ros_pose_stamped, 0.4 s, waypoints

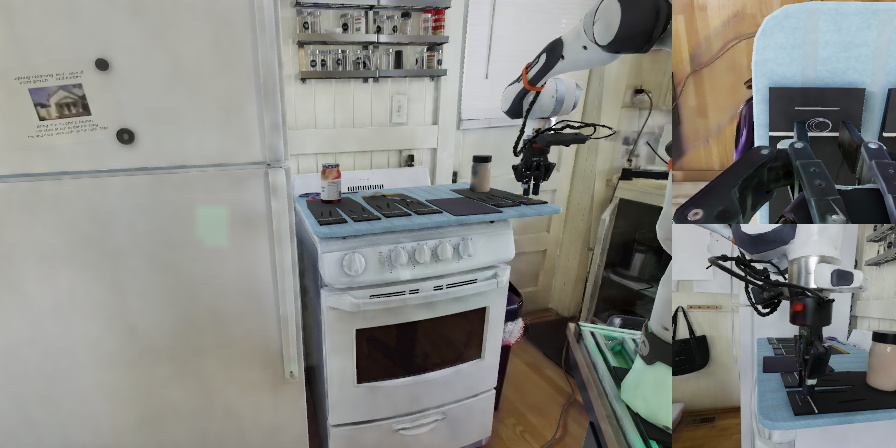R 567 181 80, -1 0 -100, -57 82 0, 28. Camera -641 331 311, 88 37 -28, 38 -92 -4
pose: {position: {x: 0.5672, y: 0.1810, z: 0.0803}, orientation: {x: 0.300, y: -0.954, z: 0.000, w: 0.005}}
gripper: {position: 0.0280}

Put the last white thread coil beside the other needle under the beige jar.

pose: {position: {x: 0.5603, y: 0.2400, z: 0.1287}, orientation: {x: 0.387, y: -0.922, z: 0.000, w: 0.001}}
gripper: {position: 0.0278}
